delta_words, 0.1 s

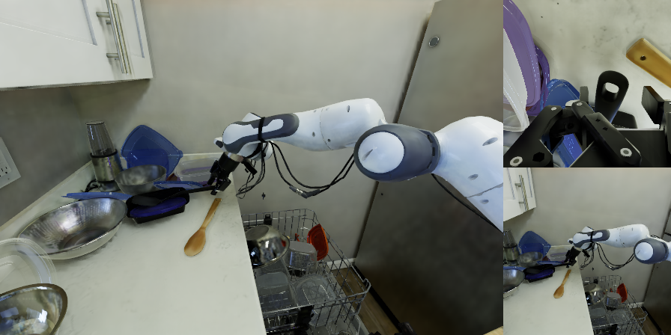R -157 430 737, -54 84 -1, 39 23 -89, 59. Camera 488, 1 41 91, 100 -2 0

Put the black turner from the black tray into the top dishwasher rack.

R left 10 down 7 away 5 tipaway 1 cw 1 close 3
